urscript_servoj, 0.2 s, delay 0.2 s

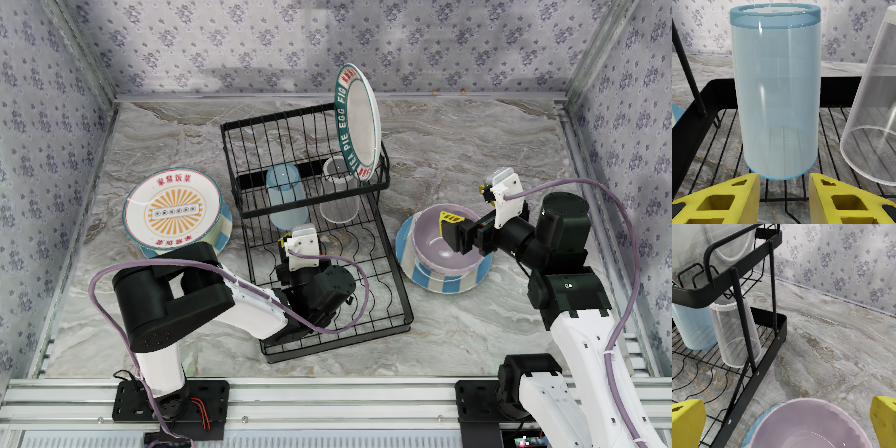R joints 2 41 33 -14 -31 -11, 270 -207 242, 77 55 -32, 57 -82 -1, 82. L joints -66 103 33 36 -73 -32, 285 85 102, 96 20 -16, 21 -98 -1, 21. Camera -186 3 947, 51 1 -86, 0 -100 -1
servoj([0.0364, 0.7113, 0.5822, -0.2446, -0.5448, -0.1884]) # right
rq_move(29) # right
servoj([-1.1490, 1.8006, 0.5842, 0.6248, -1.2737, -0.5646]) # left
rq_move(197) # left

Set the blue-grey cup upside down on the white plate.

servoj([-1.1361, 1.8166, 0.5790, 0.6773, -1.2658, -0.5308]) # left
rq_move(85) # left
